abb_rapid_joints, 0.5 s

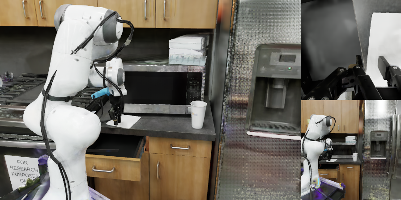R joints 7 21 20 -123 -12 141 111, 501 261 32, -2 -1 -100, 97 26 -2, 32. Camera -383 -598 608, 76 55 -35, 59 -81 0
MoveAbsJ [7.1,20.7,20.4,-123.0,-12.3,141.3,110.7], vmax, fine, tool0;
g_MoveTo 32.1;

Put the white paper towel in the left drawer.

MoveAbsJ [7.8,22.8,19.5,-123.6,-13.6,145.3,111.9], vmax, fine, tool0;
g_MoveTo 31.8;
